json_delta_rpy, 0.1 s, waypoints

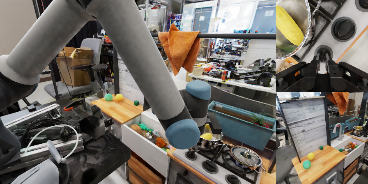R 586 -305 55, 15 1 -99, -77 -62 -13, 11. Camera 108 -489 504, 63 68 -38, 73 -68 0

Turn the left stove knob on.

{"arm": {"position": {"x": -0.1, "y": -0.8, "z": -2.3}, "rotation": {"roll": -4.1, "pitch": 0.8, "yaw": 27.7}}}
